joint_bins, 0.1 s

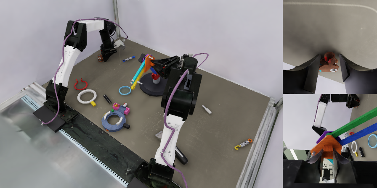R joints 17 110 61 51 -60 89, 378 -14 226, 22 98 1, 2 0 -100, 21. L joints 14 145 128 -70 5 55, 463 433 14, 7 -7 -100, -66 -76 1, 48. Camera -230 -399 776, 54 42 -73, 60 -80 -1

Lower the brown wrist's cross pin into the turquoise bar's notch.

128 128 128 128 128 128 2 128 128 129 128 127 129 139
